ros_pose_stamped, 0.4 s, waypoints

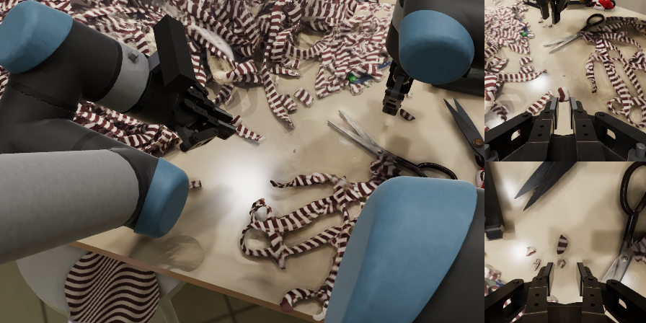R 770 -52 41, -1 0 -100, -99 11 1, 27. L 598 168 108, 34 -58 -74, -86 -51 0, 13. Camera 163 -2 768, 50 16 -85, 31 -95 0
right_pose: {position: {x: 0.7700, y: -0.0524, z: 0.0413}, orientation: {x: 0.668, y: -0.744, z: -0.003, w: 0.004}}
right_gripper: {position: 0.0275}
left_pose: {position: {x: 0.5981, y: 0.1682, z: 0.1082}, orientation: {x: 0.811, y: -0.461, z: 0.313, w: 0.180}}
left_gripper: {position: 0.0131}

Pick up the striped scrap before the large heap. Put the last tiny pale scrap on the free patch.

right_pose: {position: {x: 0.7725, y: -0.0513, z: 0.0641}, orientation: {x: 0.669, y: -0.743, z: -0.001, w: 0.000}}
right_gripper: {position: 0.0276}
left_pose: {position: {x: 0.5973, y: 0.1683, z: 0.1096}, orientation: {x: 0.803, y: -0.466, z: 0.319, w: 0.189}}
left_gripper: {position: 0.0031}
